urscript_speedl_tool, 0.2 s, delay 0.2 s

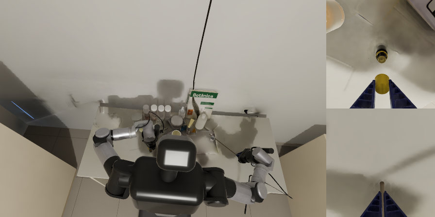R 582 1383 423, -12 95 30, -68 14 -72, 5. L -87 1302 457, 0 100 0, 64 0 -77, 21. Camera 1408, 1 86 52, 100 -1 0

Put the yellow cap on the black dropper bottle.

speedl(in_tool([0.000, -0.003, -0.003, 0.00, 0.00, 0.00]), a=5) # right
rq_move(255) # right
speedl(in_tool([0.000, -0.001, -0.001, 0.01, -0.01, 0.01]), a=5) # left
rq_move(255) # left
